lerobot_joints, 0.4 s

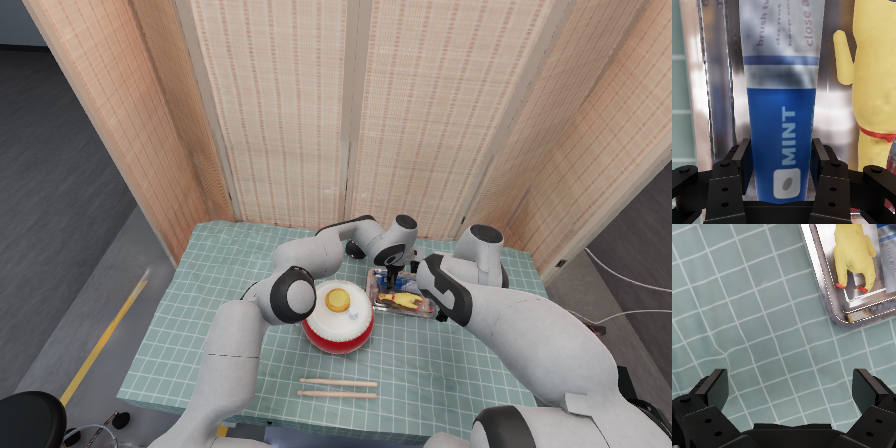R joints -25 -16 22 -146 8 131 -119, 429 -272 216, 0 0 -100, 91 -42 0, 85. L joints -1 69 -52 -69 54 115 -5, 630 -154 26, 0 0 -100, -100 9 0, 38. Camera -51 50 1059, 68 1 -73, 5 -100 4
{"right_j1.pos": -25.1, "right_j2.pos": -16.0, "right_j3.pos": 21.8, "right_j4.pos": -146.1, "right_j5.pos": 8.1, "right_j6.pos": 130.9, "right_j7.pos": -119.3, "right_grip.pos": 100, "left_j1.pos": -0.6, "left_j2.pos": 69.4, "left_j3.pos": -51.8, "left_j4.pos": -69.5, "left_j5.pos": 54.0, "left_j6.pos": 114.5, "left_j7.pos": -4.6, "left_grip.pos": 45}

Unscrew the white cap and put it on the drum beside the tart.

{"right_j1.pos": -25.1, "right_j2.pos": -16.0, "right_j3.pos": 21.8, "right_j4.pos": -146.1, "right_j5.pos": 8.1, "right_j6.pos": 130.9, "right_j7.pos": -119.3, "right_grip.pos": 100, "left_j1.pos": -0.4, "left_j2.pos": 69.6, "left_j3.pos": -51.7, "left_j4.pos": -69.5, "left_j5.pos": 54.1, "left_j6.pos": 114.7, "left_j7.pos": -4.5, "left_grip.pos": 57}
